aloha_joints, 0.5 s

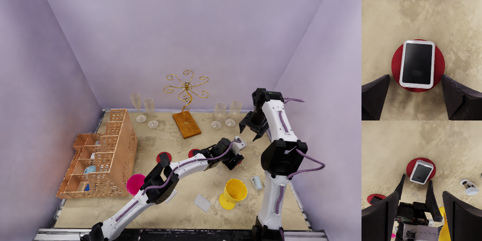R joints -7 131 136 -88 6 38, 434 -354 157, 11 -12 -99, -71 -70 1, 67. L joints -56 155 130 -5 6 4, 377 -283 24, 39 -76 -52, -89 -45 -1, 79. Camera -54 9 814, 67 -1 -74, -1 -100 0
[-0.983, 2.714, 2.268, -0.094, 0.100, 0.073, 0.90, -0.124, 2.278, 2.376, -1.531, 0.111, 0.665, 0.77]

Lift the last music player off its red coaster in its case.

[-0.985, 2.714, 2.266, -0.095, 0.100, 0.072, 0.44, -0.124, 2.278, 2.376, -1.531, 0.111, 0.665, 0.76]
